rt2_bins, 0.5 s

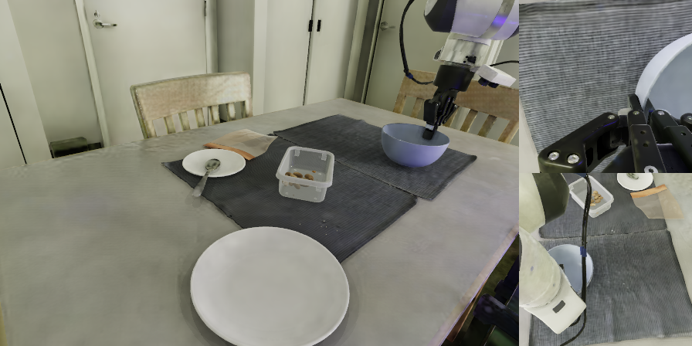R 467 -308 62, 2 17 -99, 8 98 17, 6. Camera 192 511 323, 66 -59 -47, -65 -76 5

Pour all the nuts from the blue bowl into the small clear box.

0 127 128 129 128 128 128 177
